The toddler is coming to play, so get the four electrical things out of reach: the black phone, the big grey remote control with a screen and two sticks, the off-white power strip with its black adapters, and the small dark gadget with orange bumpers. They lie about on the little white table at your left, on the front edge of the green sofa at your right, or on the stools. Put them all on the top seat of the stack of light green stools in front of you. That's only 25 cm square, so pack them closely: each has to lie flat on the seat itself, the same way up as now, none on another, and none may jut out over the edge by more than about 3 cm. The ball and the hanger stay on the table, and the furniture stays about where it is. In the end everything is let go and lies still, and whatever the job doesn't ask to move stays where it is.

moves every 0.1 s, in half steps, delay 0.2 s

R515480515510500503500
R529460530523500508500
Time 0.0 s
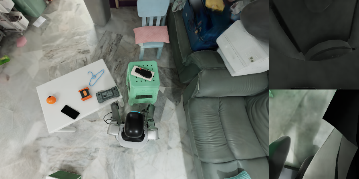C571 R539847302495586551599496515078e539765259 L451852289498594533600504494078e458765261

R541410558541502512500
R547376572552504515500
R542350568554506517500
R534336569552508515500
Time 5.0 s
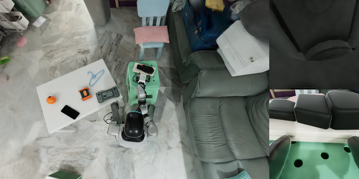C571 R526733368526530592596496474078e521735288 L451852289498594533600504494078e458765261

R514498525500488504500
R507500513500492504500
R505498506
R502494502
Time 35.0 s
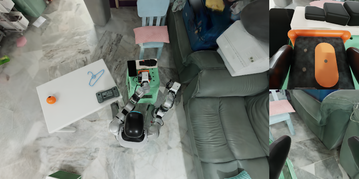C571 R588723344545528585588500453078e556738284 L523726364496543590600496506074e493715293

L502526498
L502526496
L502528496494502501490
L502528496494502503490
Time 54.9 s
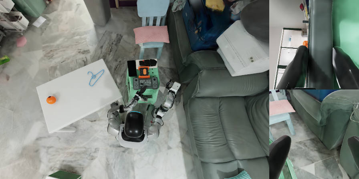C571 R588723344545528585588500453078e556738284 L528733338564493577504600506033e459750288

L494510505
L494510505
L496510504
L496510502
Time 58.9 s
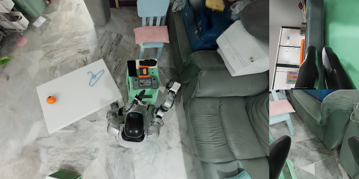C571 R588723344545528585588500453078e556738284 L525736330563494578504600504009e457753285

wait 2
L499500510
L498500518
L498500522
L496498522
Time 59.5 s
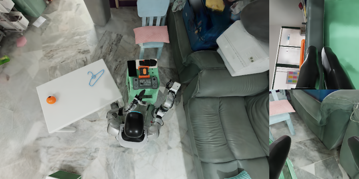C571 R588723344545528585588500453078e556738284 L525736331563494577505600504008e457753285

L498496520
L498496520
L497496516
L493498515
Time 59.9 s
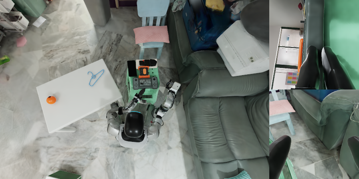C571 R588723344545528585588500453078e556738284 L525736334564494577504600503008e456752285

L493498511
L491498511
L491498511
L491498511
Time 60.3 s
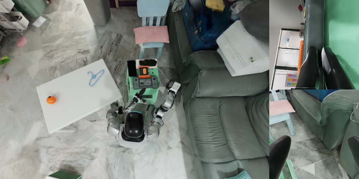C571 R588723344545528585588500453078e556738284 L526736334565494576505600504008e457752286

L491498511
L493498509
L495498507
L494498505
L496498502
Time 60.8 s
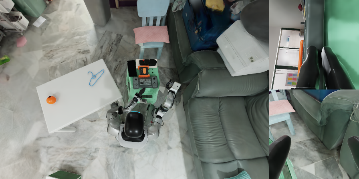C571 R588723344545528585588500453078e556738284 L525736335564494576504600504008e457751286

hold
hold
hold
hold
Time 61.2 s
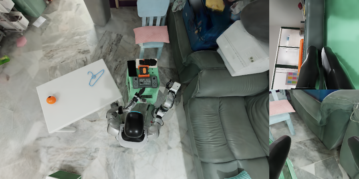C571 R588723344545528585588500453078e556738284 L525736335563495577504600504008e456751286

L500500504
L501498508
L501500508
L500500504
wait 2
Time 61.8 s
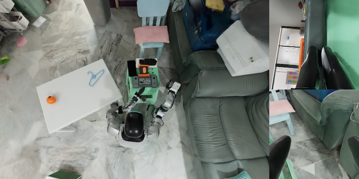C571 R588723344545528585588500453078e556738284 L524736336563494578504600504008e457751286

hold
L490500475500502498510
L477500448500502498510
L466500431502502500540
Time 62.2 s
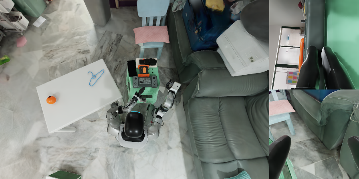C571 R588723344545528585588500453078e556738284 L524736337563494578504600504009e456751286

L467496423502508500540
L470496436502506500540
L479494446502508498530
L495496464502506500517
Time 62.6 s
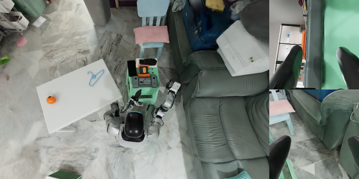C571 R588723344545528585588500453078e556738284 L517736329561494579504600504048e450753282

L504500478500506500506
L511502485498506500500
L511504487498506500500
L511504487498506500500
